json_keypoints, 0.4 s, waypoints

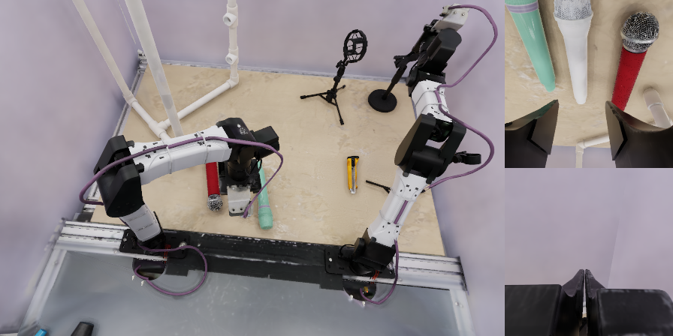R 673 -479 290, 96 -26 8, -26 -97 0, 3. L 196 71 125, -2 1 -100, -21 98 2, 56. Camera -161 10 869, 46 3 -89, 9 -100 2
{"right": {"points": [557.1, -448.2, 280.7, 675.6, -468.0, 290.4, 669.8, -489.8, 290.4]}, "left": {"points": [198.5, 69.4, 245.2, 188.2, 107.9, 125.8, 204.3, 33.7, 124.6]}}

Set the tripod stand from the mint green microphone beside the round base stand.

{"right": {"points": [421.2, -415.0, 286.2, 538.5, -446.6, 281.5, 522.9, -481.4, 280.6]}, "left": {"points": [198.5, 69.4, 245.2, 188.2, 107.9, 125.8, 204.4, 33.6, 124.7]}}
